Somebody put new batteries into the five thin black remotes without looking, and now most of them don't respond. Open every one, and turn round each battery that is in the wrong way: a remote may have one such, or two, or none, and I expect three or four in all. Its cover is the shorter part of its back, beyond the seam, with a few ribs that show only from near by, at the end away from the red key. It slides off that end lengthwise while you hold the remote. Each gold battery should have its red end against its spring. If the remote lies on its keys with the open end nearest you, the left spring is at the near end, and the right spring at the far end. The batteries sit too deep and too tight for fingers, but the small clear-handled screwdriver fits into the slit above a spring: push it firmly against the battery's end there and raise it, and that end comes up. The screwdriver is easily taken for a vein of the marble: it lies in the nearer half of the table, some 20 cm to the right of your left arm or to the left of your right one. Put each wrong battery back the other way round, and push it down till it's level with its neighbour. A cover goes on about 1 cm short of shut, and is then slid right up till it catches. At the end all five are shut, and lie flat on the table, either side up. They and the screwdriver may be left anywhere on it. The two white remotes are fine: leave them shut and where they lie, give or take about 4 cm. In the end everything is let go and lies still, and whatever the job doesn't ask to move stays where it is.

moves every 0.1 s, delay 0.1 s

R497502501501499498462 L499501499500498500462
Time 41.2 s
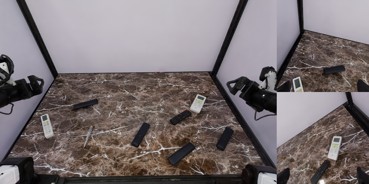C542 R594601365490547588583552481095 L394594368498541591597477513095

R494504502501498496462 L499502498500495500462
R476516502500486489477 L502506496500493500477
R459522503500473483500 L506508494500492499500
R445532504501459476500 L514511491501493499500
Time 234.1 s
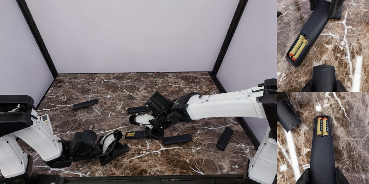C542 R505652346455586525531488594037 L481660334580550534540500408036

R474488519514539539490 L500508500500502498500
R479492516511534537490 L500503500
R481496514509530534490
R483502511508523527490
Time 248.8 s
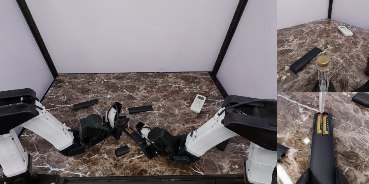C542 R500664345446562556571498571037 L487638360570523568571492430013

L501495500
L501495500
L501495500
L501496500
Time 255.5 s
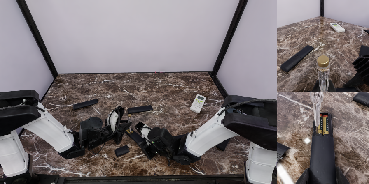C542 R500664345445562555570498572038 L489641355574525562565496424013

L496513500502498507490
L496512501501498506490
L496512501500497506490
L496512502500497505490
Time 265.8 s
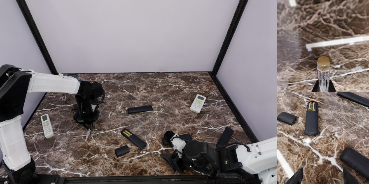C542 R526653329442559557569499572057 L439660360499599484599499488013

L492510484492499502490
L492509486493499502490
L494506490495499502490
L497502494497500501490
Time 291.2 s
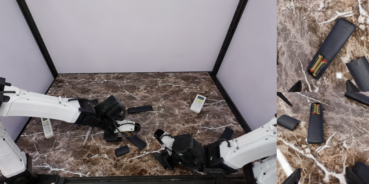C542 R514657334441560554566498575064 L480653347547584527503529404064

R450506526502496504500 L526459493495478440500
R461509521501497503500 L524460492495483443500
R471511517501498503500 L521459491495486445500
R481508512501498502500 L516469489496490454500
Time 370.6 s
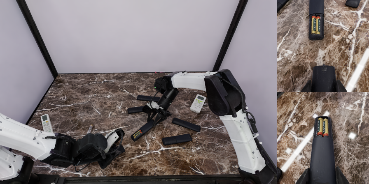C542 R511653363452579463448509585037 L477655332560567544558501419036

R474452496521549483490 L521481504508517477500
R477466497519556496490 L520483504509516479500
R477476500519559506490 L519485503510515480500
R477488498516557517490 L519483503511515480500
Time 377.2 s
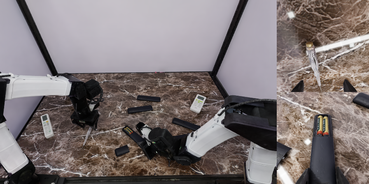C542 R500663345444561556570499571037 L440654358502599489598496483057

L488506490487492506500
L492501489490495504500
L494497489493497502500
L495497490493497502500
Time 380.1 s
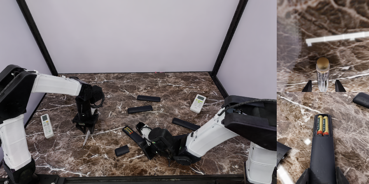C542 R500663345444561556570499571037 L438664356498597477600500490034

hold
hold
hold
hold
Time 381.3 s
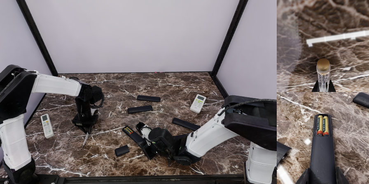C542 R500663345444561556570499571037 L437664356498597477599499487012

L507469505506503499490
L518458516515506496490
L537444529531512489490
L552435533542518484490
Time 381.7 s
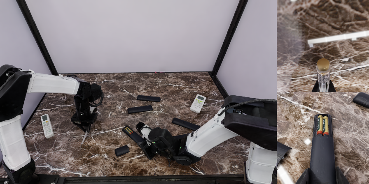C542 R500663345444561556570499571037 L439657358498599485599499484012

L561429528551522478490
L565428525556523475490
L559433515556521472490
L558433513556519470490
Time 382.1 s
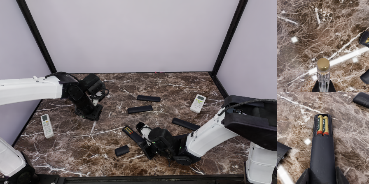C542 R500663345444561556570499571037 L454638360521593530590493457012

L552438510553516468490
L549439509550513466490
L544444509545510466490
L540446509541508466490
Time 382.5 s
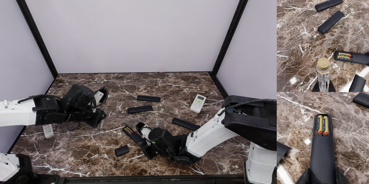C542 R500663345444561556570499571037 L464630358548566557579494439012

L538447511536506466490
L536446510533505466490
L536455511528504469490
L535468510523503474490
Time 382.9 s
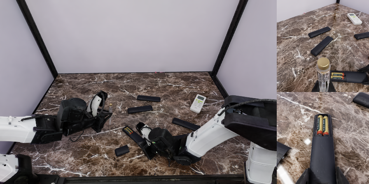C542 R500663345444561556570499571037 L471627359563538567574495433012

L536479511517502480490
L537482512513501483490
L541483511510501485490
L545485510509501486490
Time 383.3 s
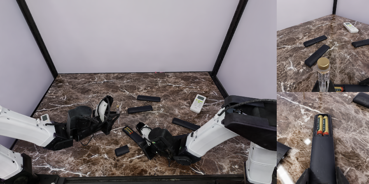C542 R500663345444561556570499571037 L478634362566531569573496432012

L541484506508501487490
L533486501506502489490
L521481500506501489490
L517476501505501489490
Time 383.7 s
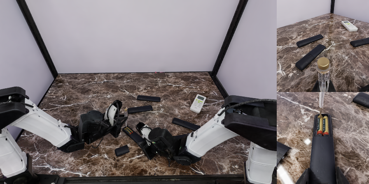C542 R500663345444561556570499571037 L485639362567529568572497431012

L515476501505501490490
L514476501504501491490
L514477501504501491490
L514477501504501491490
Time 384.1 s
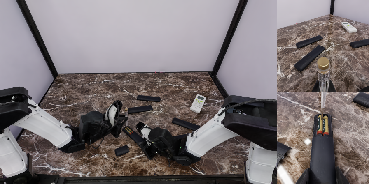C542 R500663345444561556570499571037 L486638362567528569572496431013

L513479501504500492490
L509484501503500494490
L504491501501500496490
L500497501
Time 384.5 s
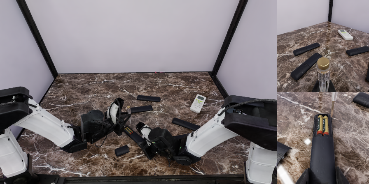C542 R500663345444561556570499571037 L489633362569520569571494430013

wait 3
L500502500
L500502499
L500502499
hold
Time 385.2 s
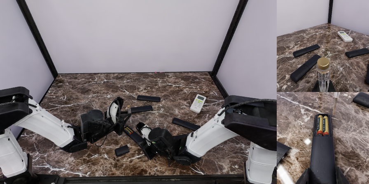C542 R500663345444561556570499571037 L489632362570520569571493430013

L499502500
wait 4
L500502499
hold
hold
L497505502
L495508504
L494510504
L494508503
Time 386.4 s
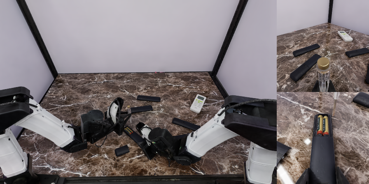C542 R500663345444561556570499571037 L489634363569521569571494430013

L493506503
L493506502
L492507503
L492509503
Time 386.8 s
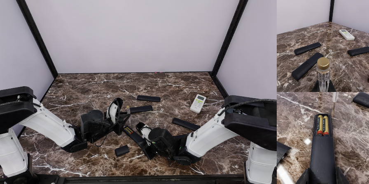C542 R500663345444561556570499571037 L488636364569521569572493431013

L494505501
L496502500
L497499499
L497500499
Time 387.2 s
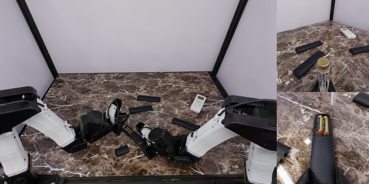C542 R500663345444561556570499571037 L487637365569521569572493431013

L497501499
L497501499
L497501500
hold
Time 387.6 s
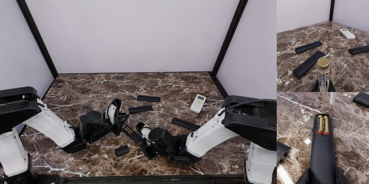C542 R500663345444561556570499571037 L486637364569521569571492430013

hold
hold
hold
hold
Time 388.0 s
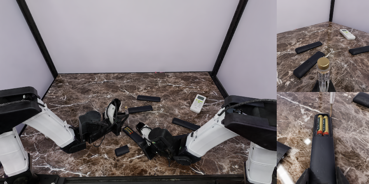C542 R500663345444561556570499571037 L486637365570520569571493430013

L499501498
L498501496
L498501497
L500499497
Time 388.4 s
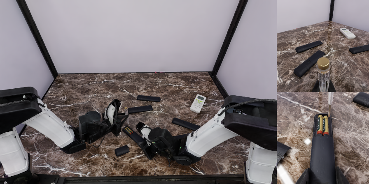C542 R500663345444561556570499571037 L485638364569521569571493430013

L501497499
L501496499
L501496499
L501497499
L501497499
L500497500
L500497500
L500497500
L500497500
L500497500
L500497500
L500497500
L500497500
L500497500
L500498500
hold
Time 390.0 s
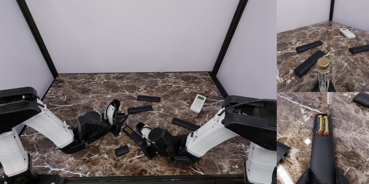C542 R500663345444561556570499571037 L485637364570520569571493430013

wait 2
L500503500500500501490
L499505499499500502490
L499507499499500503490
L499509499498500504490
L498511499498500504490
L498512498497500505490
L498513498497500505490
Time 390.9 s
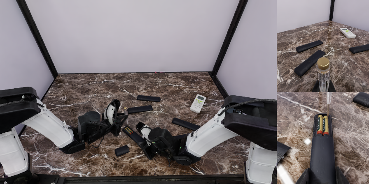C542 R500663345444562556570499571037 L485638364569521569571493430013

L498514498497500506490
L498514498497500505490
L498514498497500505490
L498514498497500505490
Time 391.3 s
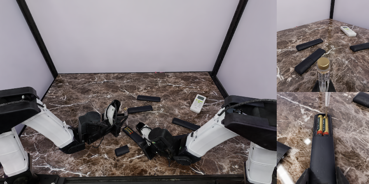C542 R500663345444562556570499571037 L485639364569523569572494430013

L498514498497500505490
L498514498497500505490
L498514498497500505490
L500500500500500500490
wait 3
L500501500
L500502501
L500503501499500501490
L500504502
L499506503499499502490
L498508503499498503490
L497508504499497503490
L495509506499496504490
L494509507499495504490
L493509508499494504490
L493510507499495504490
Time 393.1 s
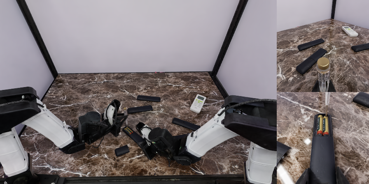C542 R500663345444562556570499571037 L484639365567523571573495432013

L494511506499495504490
L496509505499497503490
L497507505500497502490
L496507505500497502490
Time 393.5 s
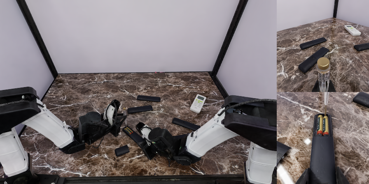C542 R500663345444562556570499571037 L484640365566524571574495433013

L497507505500497502490
L497507505500497502490
L498506504500498502490
L497505503500498502490
L497504503
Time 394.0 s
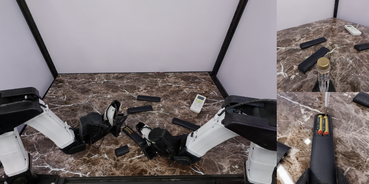C542 R500663345444562556570499571037 L484640365565524572575495434013

L497504502
L497504502
L497506503498499501490
L497508504496500499490
L495509503494500498490
L494508502494500497490
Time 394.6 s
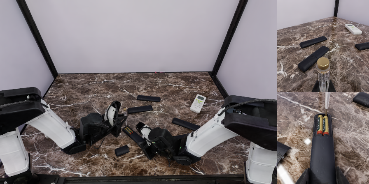C542 R500663345444562556570499571037 L484641366565524572575494434013

L494511502494501498490
L494514501493502500490
L494516500493502501490
L494516498494502502490
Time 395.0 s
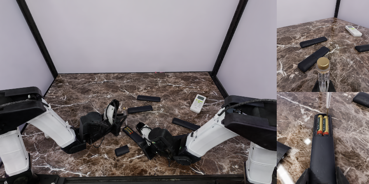C542 R500663345444562556570499571037 L483641367566524571575489435013

L495516497495502503490
L495516497495502503490
L495516497495502503490
L495516496495502504490
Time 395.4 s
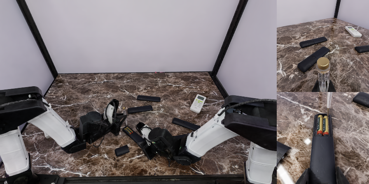C542 R500663345444562556570499571037 L483641367566524571575489435013

L495516496495502504490
L495516496495502504490
L495516496495502504490
L495516496495502504490
L495515496496502504490
L495515496496502504490
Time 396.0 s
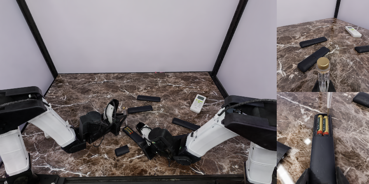C542 R500663345444562556570499571037 L483641367566524571575488435013

L489525494491504503490
L483534493487506501490
L481536496482506497490
L481536498478504495490
L482537499475503496490
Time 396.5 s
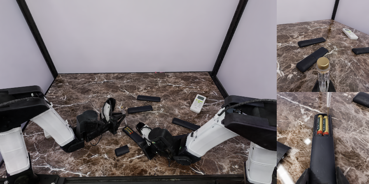C542 R500663345444562556570499571037 L481642369571521567570476433013

L482537500472502496490
L483538501471502496490
L483539501470502495490
L485539501470502494490
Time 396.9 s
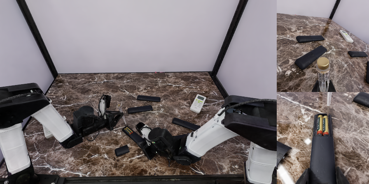C542 R500663345444562556570499571037 L478643372576523561564456437013

L486539501470502494490
L487538501471502494490
L488537501472503494490
L490532499476503495490
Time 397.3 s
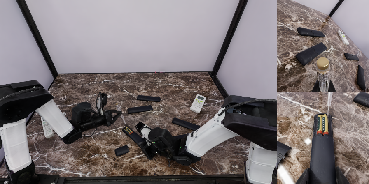C542 R500663345444562555570499572037 L476646376580525554555435448013

L492527498481503497490
L495518496489502501490
L497510495496502503490
L499505491504501508490
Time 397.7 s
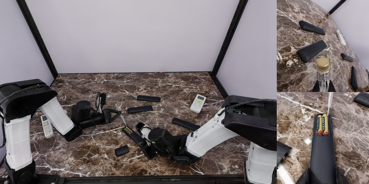C542 R500663345444562555570499572037 L476648377583525551550426454013

L501501488509500512490
L503497485515499515490
L502495485519498518490
L503493484522498518490
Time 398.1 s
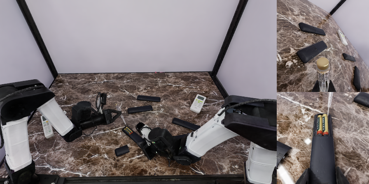C542 R500663345444562555570499572037 L477646375579526555556435449013

L504492485522499517490
L505489485523499516490
L506485486524499515490
L506480487524499514490
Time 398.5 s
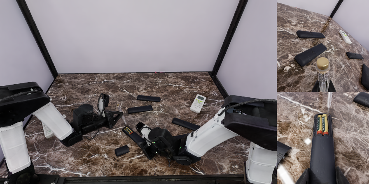C542 R500663345444562556570499572037 L479643372575524561565454439013

L505474489524499512490
L504467491522500511490
L505460492520500509490
L504463494515501505490
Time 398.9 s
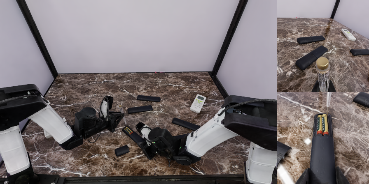C542 R500663345444562556570499572037 L481641368572524565570475433013

L503468497512501501490
L505474498508502497490
L507474497507503494490
L509471496507504492490
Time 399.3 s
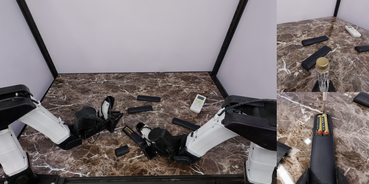C542 R500663345444562556570499572037 L479640369567527569574484434013

L511469495506505491490
L511469495506504491490
L509471497505504491490
L507478498504503492490
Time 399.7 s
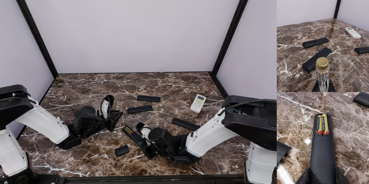C542 R500663345444562556570499572037 L479636369568522569573484433013

L507488498503503495490
L505494498501502497490
L503499499
L502502499
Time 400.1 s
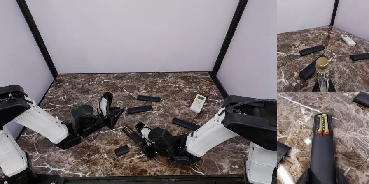C542 R500663345444562556570499572037 L481632368571517568570483431013

L501503500
L501503500
L501503501
L500503501
L500503501
L500504501
L500504501
L499503501
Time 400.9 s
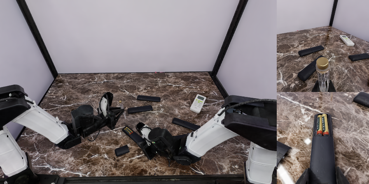C542 R500663345444562556570499572037 L481632368571517568570482431013

hold
hold
hold
R501499500500500499521 L498505499497499504490
R501497499500500499521 L496510498495499507490
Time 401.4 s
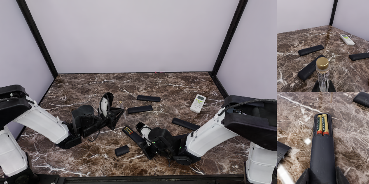C542 R500663345444562556570499572038 L481633368571518568570482431013

R506496497499500499520 L493512497490499511490
R509495494499500498500 L490510496487498514490
R515486488500500500500 L488503495484497516490
R519479484 L485503495482496518490
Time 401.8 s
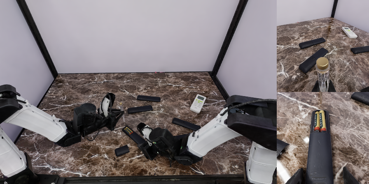C542 R504664344447564555571498571057 L481634368569530566572483433013

R526475480502500503500 L481508494478495521490
R527470480504500506500 L477515492475495524490
R526468483505501509500 L472520491471494526490
R523466486506502511500 L468521488469493527490
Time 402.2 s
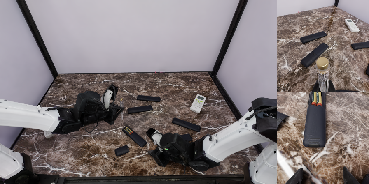C542 R517663335450569553569494573057 L480630367562550560576482437013

R519467488506502512500 L462523487465491528490
R518468489506502513500 L458525484462490529490
R509470492506501513500 L453532480457489531490
R501471496505501513500 L447539476452488533490
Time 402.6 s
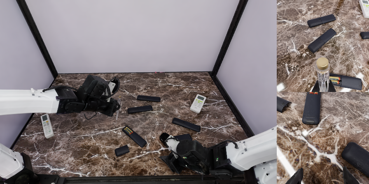C542 R528659329448566554568494573057 L475629369545576547584482449013

R492474501505502512500 L441543473450487533490
R488476504504502511500 L438541473449485531490
R486478505504502511500 L435542472453485527490
R485477506504502511500 L434542471456485525490
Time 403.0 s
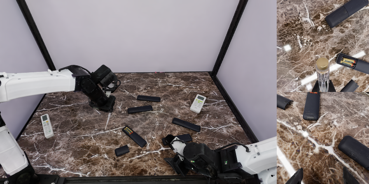C542 R530659327448566554568494573057 L463639370518597515594488468013

R485477506504502512500 L435542469463487520490
R485476506504502512500 L441538470470489516490
R485477506503501512500 L449534470478492511490
R485479505503501511500 L453535466483495508490
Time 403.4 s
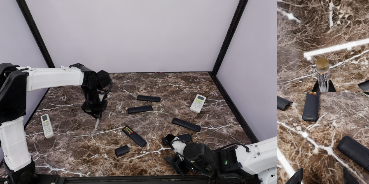C542 R529657328447564556569495572057 L448651367504600491599495484013

R488483504502501509500 L463533466486498507490
R491488503502500506500 L473529472490500505490
R494492501501500504500 L484519480493501503490
R495495501 L487516483493501502490
